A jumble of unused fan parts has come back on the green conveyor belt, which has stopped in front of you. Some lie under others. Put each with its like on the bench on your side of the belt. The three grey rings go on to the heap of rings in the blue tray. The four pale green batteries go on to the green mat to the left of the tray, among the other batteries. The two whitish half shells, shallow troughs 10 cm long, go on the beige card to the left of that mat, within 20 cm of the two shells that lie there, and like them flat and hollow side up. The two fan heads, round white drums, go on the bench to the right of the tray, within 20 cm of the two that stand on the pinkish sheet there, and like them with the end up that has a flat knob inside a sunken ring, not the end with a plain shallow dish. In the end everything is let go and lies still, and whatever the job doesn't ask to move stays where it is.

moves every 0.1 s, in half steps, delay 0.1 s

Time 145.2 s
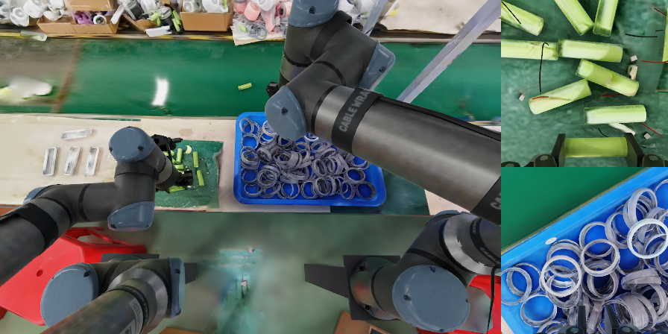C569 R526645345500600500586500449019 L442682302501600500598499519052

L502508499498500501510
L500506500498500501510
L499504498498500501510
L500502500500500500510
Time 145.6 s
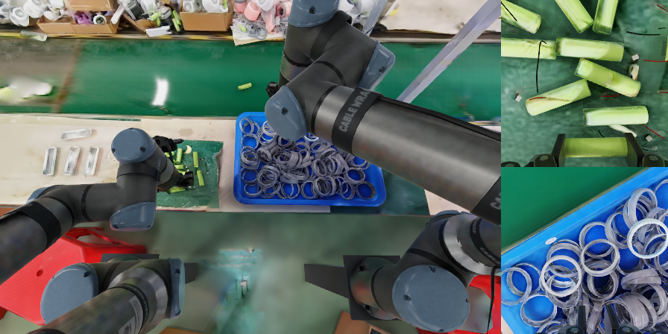C569 R526645345500600500586500449019 L442683302500600500598500519058

hold
hold
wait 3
L500476500
L500454500
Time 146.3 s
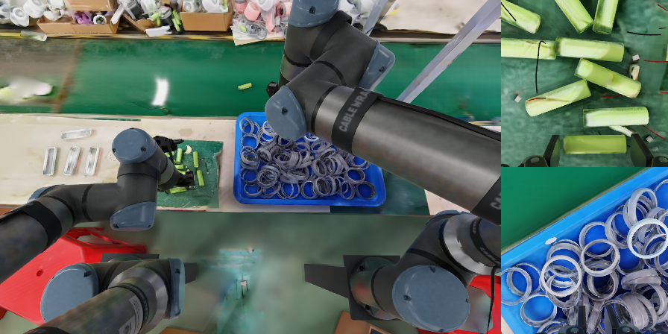C569 R526645345500600500586500449019 L442683302500600500598500519062

L513442528500512500500
L528434560500524500500
L551440603500542500500
L569446640500554500500
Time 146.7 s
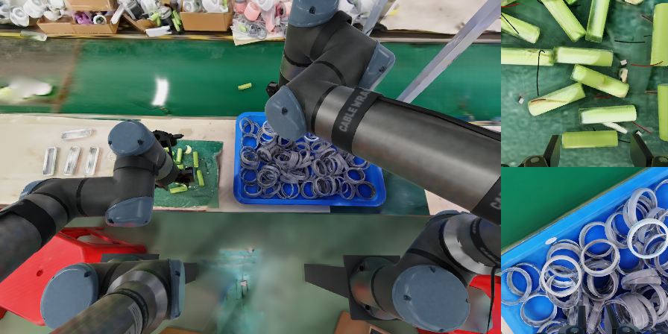C569 R526645345500600500586500449019 L443677304500600500599500515062

L584456667500566500500
L594464685500572500500
L599472694500576500467
L603476699500578500467
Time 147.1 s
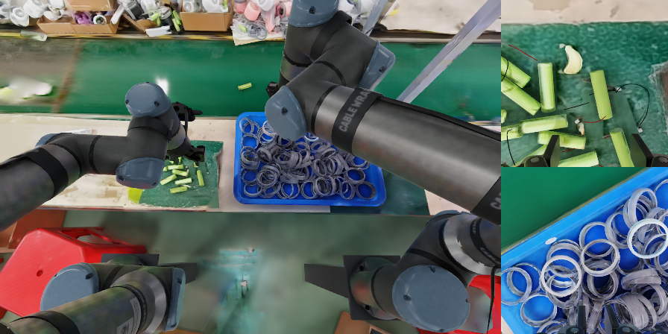C569 R526645345500600500586500449019 L452671323500600500599500490062

L604480700500578500467
L604484703500578500490
L604486703500578500476
L604488703500578500492
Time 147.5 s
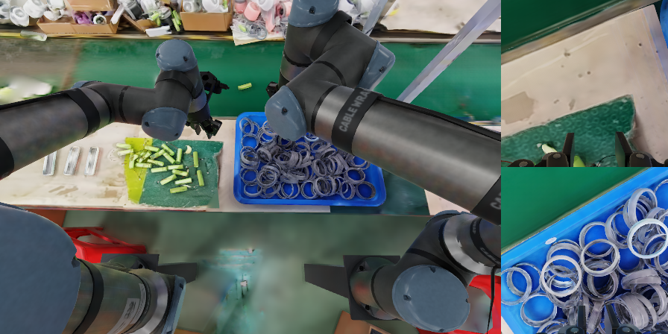C569 R526645345500600500586500449019 L464669347500600500591500458033

L604492703500580500500
L606494702500580500500
L606498702500580500500
L606500702501578502500
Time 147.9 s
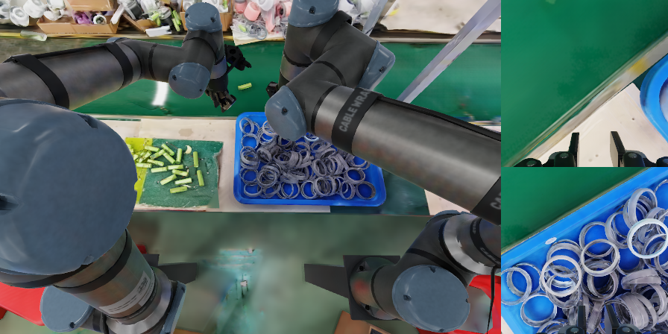C569 R526645345500600500586500449019 L476667371501600500573500431029

L598504690501574502500
L591508675500568500500
L573514645500558500500
L560516617500546500500
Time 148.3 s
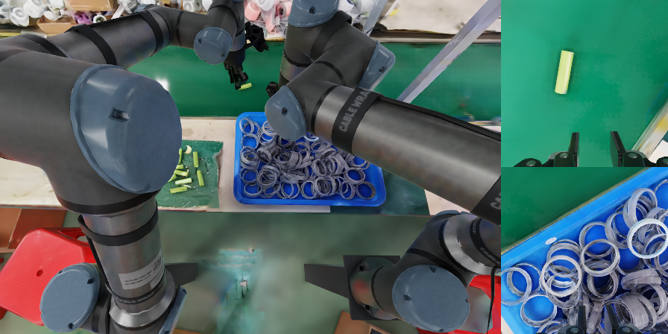C569 R526645345500600500586500449019 L488667395500600500548500412029

L540514578500532500500
L527510548500520500500
L515508527500510500500
L508504512
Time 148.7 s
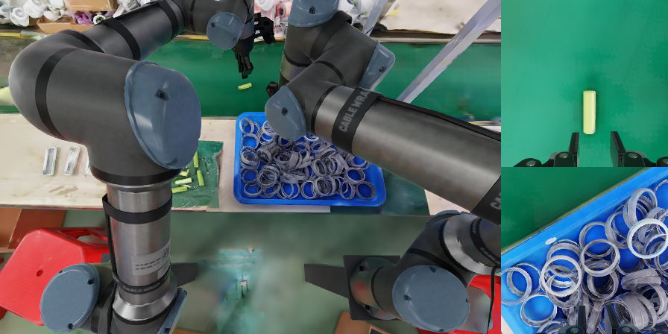C569 R526645345500600500586500449019 L494669406501600500534500406029

L505504506
hold
hold
hold
